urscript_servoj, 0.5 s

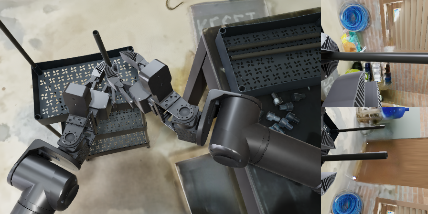R joints -32 -35 58 -116 -46 23 -26, 500 55 842, 77 59 -25, 61 -79 2, 40. L joints -2 26 -28 -108 23 15 12, 533 80 768, 91 -36 -21, -37 -93 0, 12. Camera 147 -4 1467, 35 -4 -94, -12 -99 0
servoj([-0.5566, -0.6023, 1.0185, -2.0219, -0.8095, 0.3936, -0.4456]) # right
rq_move(147) # right
servoj([-0.0396, 0.4573, -0.4952, -1.8899, 0.4056, 0.2684, 0.2027]) # left
rq_move(222) # left

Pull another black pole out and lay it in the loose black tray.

servoj([-0.6099, -0.4884, 1.0519, -1.8596, -0.7398, 0.3601, -0.3994]) # right
rq_move(255) # right
rq_move(255) # left
